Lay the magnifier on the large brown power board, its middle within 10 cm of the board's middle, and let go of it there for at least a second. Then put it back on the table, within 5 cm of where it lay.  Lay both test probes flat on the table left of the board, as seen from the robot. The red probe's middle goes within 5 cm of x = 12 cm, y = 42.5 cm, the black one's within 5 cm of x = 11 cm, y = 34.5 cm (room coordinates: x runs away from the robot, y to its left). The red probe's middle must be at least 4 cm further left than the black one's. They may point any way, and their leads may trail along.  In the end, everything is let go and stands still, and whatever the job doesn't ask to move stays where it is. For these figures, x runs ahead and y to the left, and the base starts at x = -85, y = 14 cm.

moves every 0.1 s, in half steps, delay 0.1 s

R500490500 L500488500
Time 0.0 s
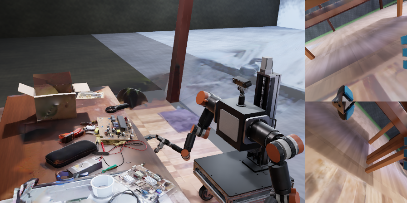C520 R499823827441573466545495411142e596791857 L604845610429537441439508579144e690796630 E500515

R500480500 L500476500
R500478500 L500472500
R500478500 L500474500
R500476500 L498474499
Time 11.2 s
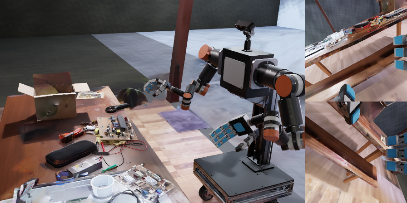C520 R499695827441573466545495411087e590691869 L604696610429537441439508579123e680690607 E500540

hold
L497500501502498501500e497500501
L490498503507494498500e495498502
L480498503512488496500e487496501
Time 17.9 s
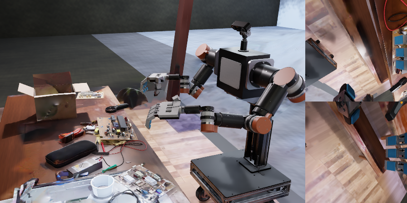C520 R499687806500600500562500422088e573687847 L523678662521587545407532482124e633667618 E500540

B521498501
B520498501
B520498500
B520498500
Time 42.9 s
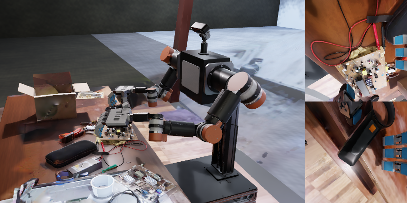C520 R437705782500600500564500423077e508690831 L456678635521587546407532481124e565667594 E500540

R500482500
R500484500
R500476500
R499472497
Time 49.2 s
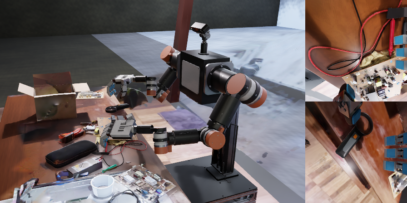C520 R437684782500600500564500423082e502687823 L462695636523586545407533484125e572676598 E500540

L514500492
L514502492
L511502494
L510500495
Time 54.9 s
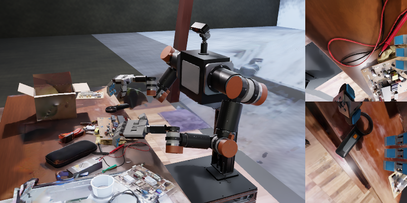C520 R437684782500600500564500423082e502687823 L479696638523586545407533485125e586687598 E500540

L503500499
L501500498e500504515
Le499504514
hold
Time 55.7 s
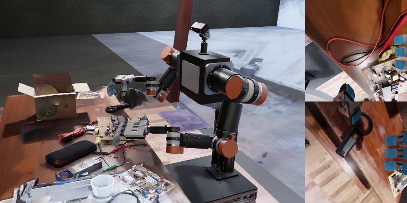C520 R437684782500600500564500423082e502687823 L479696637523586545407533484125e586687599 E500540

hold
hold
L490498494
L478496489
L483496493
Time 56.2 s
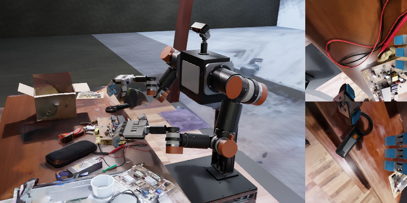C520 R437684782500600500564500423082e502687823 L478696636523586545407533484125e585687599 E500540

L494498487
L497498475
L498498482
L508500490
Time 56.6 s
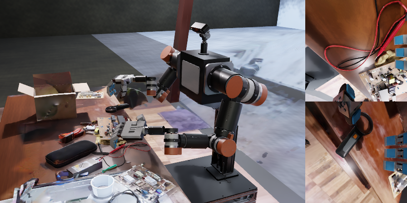C520 R437684782500600500564500423082e502687823 L476695633523586545407533485125e583686597 E500540

L520500488
L525500486
L523500485
L523502485e519510501
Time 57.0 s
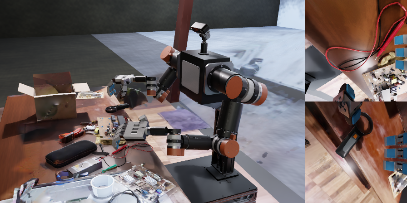C520 R437684782500600500564500423082e502687823 L480695630523586545407533485125e586687595 E500540

L522502487e518510503
L513500494
L513500494
L516500491
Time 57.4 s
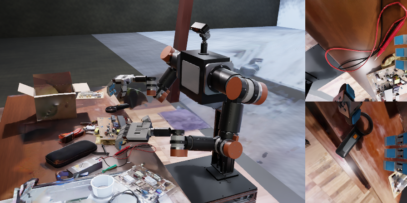C520 R437684782500600500564500423082e502687823 L484695628523586545407533485125e589688595 E500540

L514500491
L513500490
L514500492
L513500494e508506507
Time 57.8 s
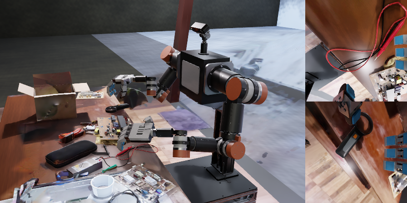C520 R437684782500600500564500423082e502687823 L487695627523586545407533485125e592689594 E500540

L511500494e507506509
L509500495
L509500495
L509500495
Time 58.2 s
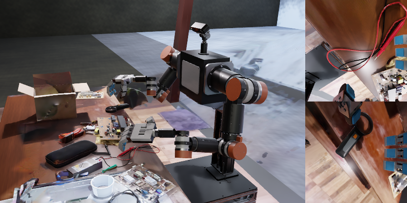C520 R437684782500600500564500423082e502687823 L489695625523586545407533484125e594690594 E500540

L507500494
L506500496
L506500496
L505500498e502504512
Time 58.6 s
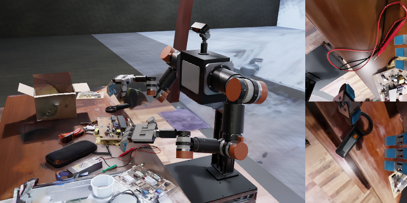C520 R437684782500600500564500423082e502687823 L491695624523586545407533484125e595690594 E500540

L505500498e501506513
L503498497
L503498497
L505500498
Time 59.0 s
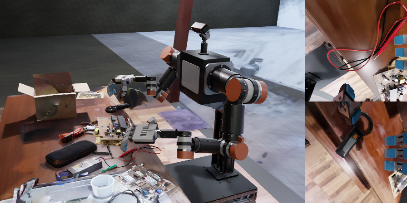C520 R437684782500600500564500423082e502687823 L491695624523586545407533484125e595691595 E500540

L505500498
L503500497
L503500497
L505500498
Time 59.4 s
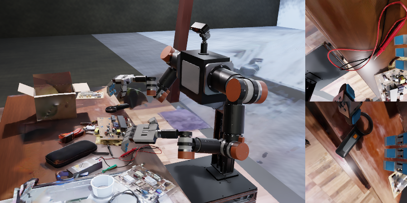C520 R437684782500600500564500423082e502687823 L492695623523586545407533484125e596691594 E500540

L504500500e500504511
L503500499e499504513
L503498497
L503498497
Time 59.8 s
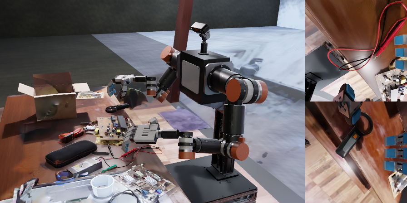C520 R437684782500600500564500423082e502687823 L493695623523586545407533485125e596692596 E500540

hold
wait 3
L496498505
L492494510
L493496506
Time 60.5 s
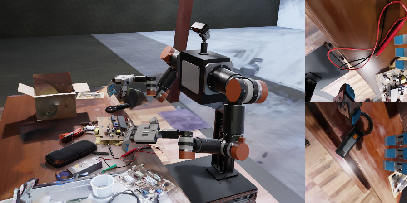C520 R437684782500600500564500423082e502687823 L493695623523586545407533484125e596692596 E500540

L494486504
L494476504
L494472504
L494472504e481496516
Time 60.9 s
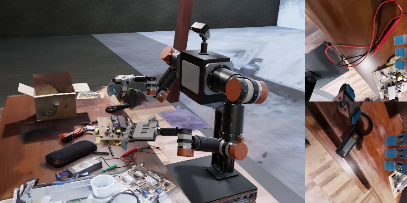C520 R437684782500600500564500423082e502687823 L492691624523586545407533484125e593691596 E500540

L496476505e480498522
L497486503
hold
hold
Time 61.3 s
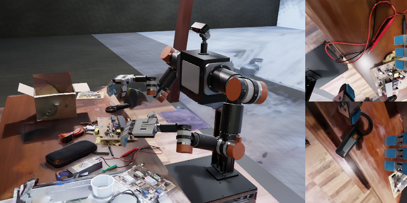C520 R437684782500600500564500423082e502687823 L491688625523586545407533484124e590690598 E500540

hold
L490498498e496498500
L467494496501500503500e477488499
L442490494503500503500e457476500
L422486495506500502500e442464501
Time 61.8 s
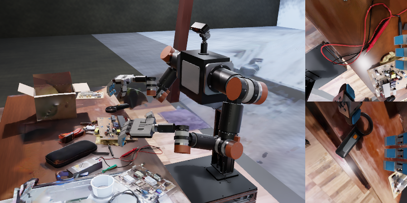C520 R437684781500600500564500423082e501687823 L486687624522586545407532484125e587688598 E500540

L412484500e432454499
L412486506e431446501
L419488509498500499500e435444502
L431490511496502499500e444446501
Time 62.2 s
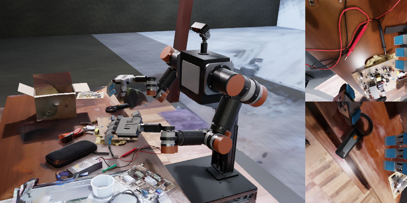C520 R437684781500600500565500424082e501687823 L468685624521586547406532484125e574679598 E500540

L449494510e456454502
L472496506499500497500e476472501
L490498504e491490501
L497498501
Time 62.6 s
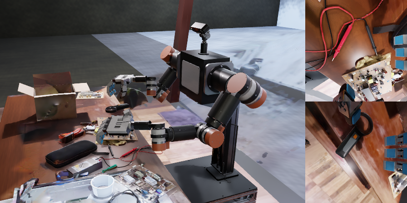C520 R437684782500600500564500423082e502687823 L459684626523586545407533485125e566671598 E500540

hold
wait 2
L510508502
L519516501
L521518502
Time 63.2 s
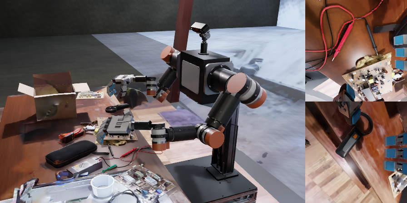C520 R437684782500600500564500423082e502687823 L460685626523586545407533485125e567672598 E500540

L523518502
L523518502
L521518502
L513512501
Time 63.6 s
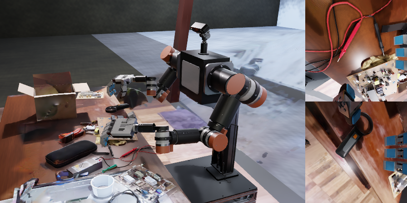C520 R437684782500600500564500423082e502687823 L465689627523586545407533485125e571677598 E500540

L513514501
L517518500
L519520501
L510516502
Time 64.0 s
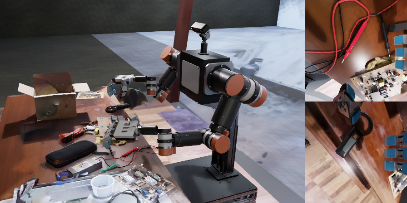C520 R437684782500600500564500423082e502687823 L468693627523586545407533485125e574679598 E500540

L502512501
L500510500
L500510500
L507506503
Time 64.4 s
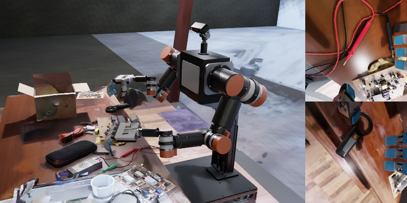C520 R437684782500600500564500423082e502687823 L469695627523587545407533485125e576681599 E500540

L517500507
L522500509
L522502511
L513502505
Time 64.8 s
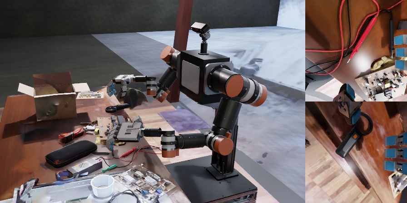C520 R437684782500600500564500423082e502687823 L472695628523586545407533485125e579683599 E500540

L513502505
L516500508
L516500508
L514500508
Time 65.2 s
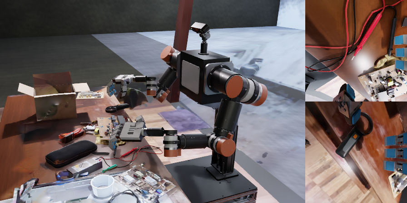C520 R437684782500600500564500423082e502687823 L475696630523586545407533485125e582685599 E500540

L512502507
L512502507
L511500504
L509500504
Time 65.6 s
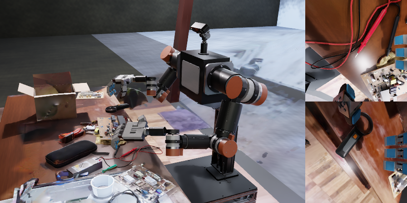C520 R437684782500600500564500423082e502687823 L478696632523586545407533485125e584687599 E500540

L509500506
L509500506
L509500504
L507500503
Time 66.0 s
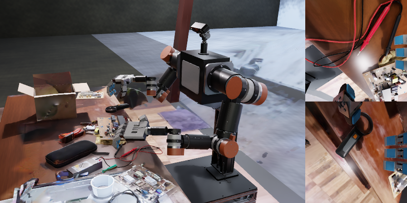C520 R437684782500600500564500423082e502687823 L480696633523586545407533485125e586688599 E500540

L506500502
L506500502
L506500502
L504500501
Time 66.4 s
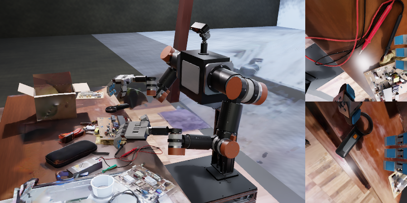C520 R437684782500600500564500423082e502687823 L481696633523586545407533485125e587688599 E500540

L503500503e500504515
L505500504e500504515
L506500502
L504500501
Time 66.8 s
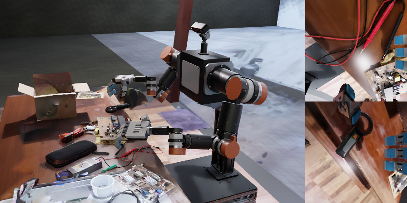C520 R437684782500600500564500423082e502687823 L482696634523586545407533485125e587689601 E500540

L504500501
L504500501
L504500501
L505500504
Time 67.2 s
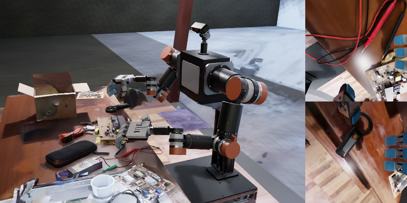C520 R437684782500600500564500423082e502687823 L483696634523586545407533485125e588689601 E500540

L505500504e500504515
Le498504516
hold
hold
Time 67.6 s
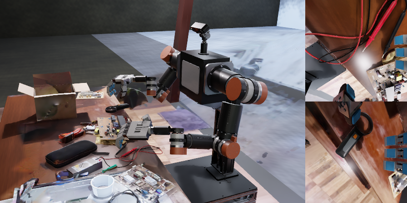C520 R437684782500600500564500423082e502687823 L483696635523586545407533485125e588690603 E500540

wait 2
L495496502
L488494504
L490484505
L495474502
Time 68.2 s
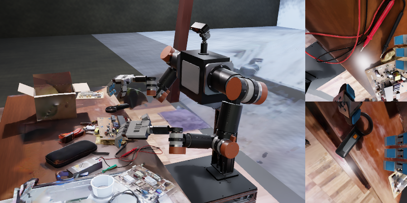C520 R437684782500600500564500423082e502687823 L482695635523586545407533485125e587689603 E500540

L496472500
L496472500e483494517
L497478501e484496524
L497476501
